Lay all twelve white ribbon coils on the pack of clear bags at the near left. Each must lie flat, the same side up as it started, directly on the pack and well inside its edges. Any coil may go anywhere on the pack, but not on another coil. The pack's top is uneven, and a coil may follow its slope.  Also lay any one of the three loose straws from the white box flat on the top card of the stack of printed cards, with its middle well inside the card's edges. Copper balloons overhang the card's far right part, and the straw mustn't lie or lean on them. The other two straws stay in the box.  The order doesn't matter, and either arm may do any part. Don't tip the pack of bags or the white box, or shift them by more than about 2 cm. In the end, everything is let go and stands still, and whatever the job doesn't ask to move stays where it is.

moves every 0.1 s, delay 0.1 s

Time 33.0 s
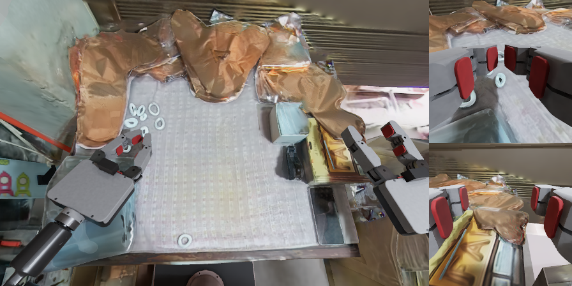C569 R609616310485519597599502515106e654576162 L451637310536536586592504460019e394605164

hold
hold
hold
hold
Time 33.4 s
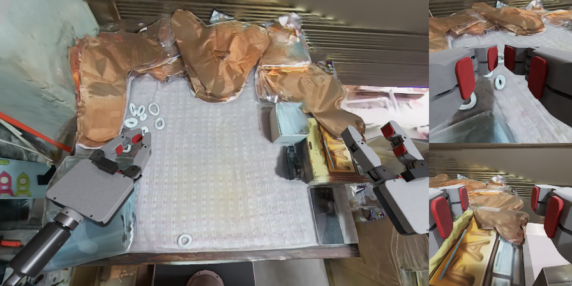C569 R609616310485519597599502515106e654576162 L451637310536536586592504460019e394605165

hold
hold
hold
hold
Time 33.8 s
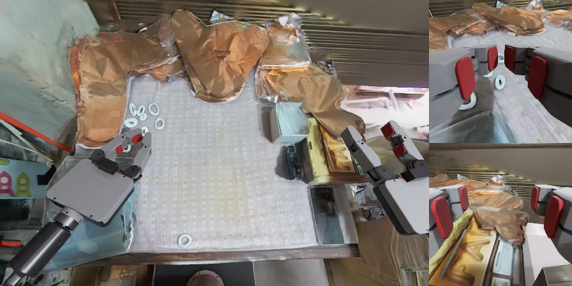C569 R609616310485519597599502515106e654576162 L451637310536536586592504460019e394605165

hold
hold
hold
hold
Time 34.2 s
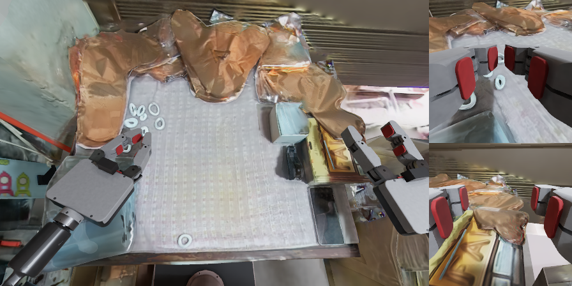C569 R609616310485519597599502515106e654576162 L451637310536536586592504460019e394605165

hold
hold
hold
hold
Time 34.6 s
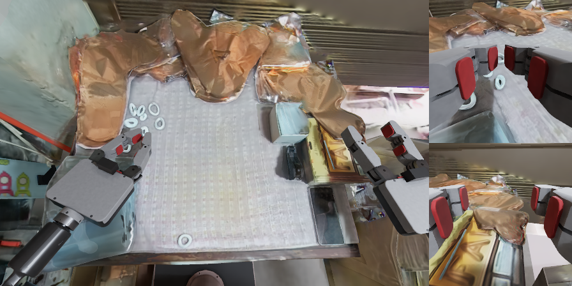C569 R609616310485519597599502515106e654576162 L451637310536536586592504460018e394605165

hold
hold
hold
hold
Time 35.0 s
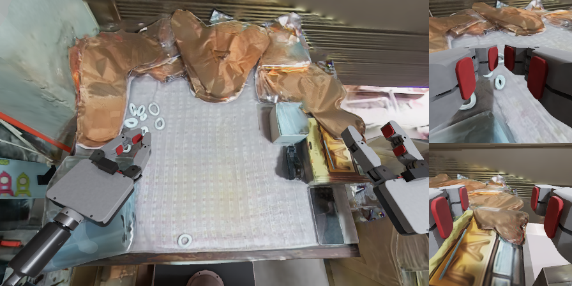C569 R609616310485519597599502515106e654576162 L451637310536536586592504460017e394605165

hold
hold
hold
hold
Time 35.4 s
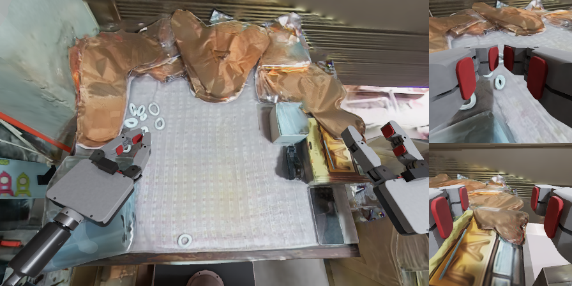C569 R609616310485519597599502515106e654576162 L451637310536536586592504460018e394605165

hold
hold
hold
hold
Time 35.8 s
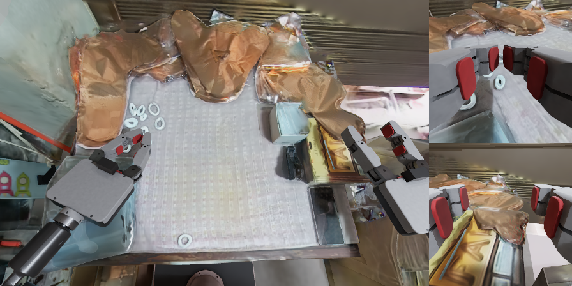C569 R609616310485519597599502515106e654576162 L451637310536536586592504460019e394605165

hold
hold
hold
hold
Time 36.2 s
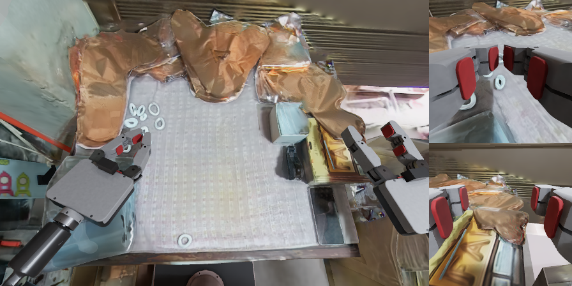C569 R609616310485519597599502515106e654576162 L451637310536536586592504460019e394605165

hold
hold
hold
hold
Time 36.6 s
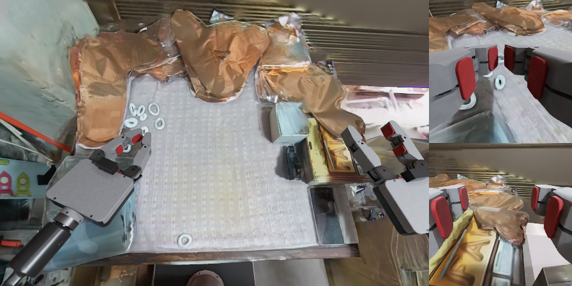C569 R609616310485519597599502515106e654576162 L451637310536536586592504460019e394605165

hold
hold
hold
hold
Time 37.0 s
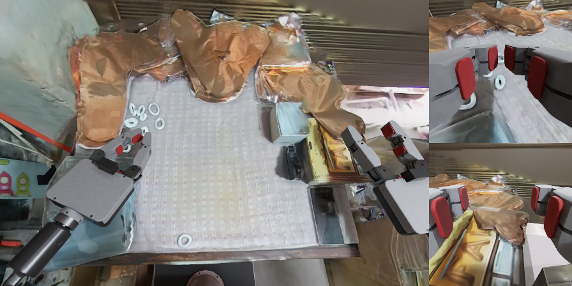C569 R609616310485519597599502515106e654576162 L451637310536536586592504460019e394605165

hold
hold
hold
hold
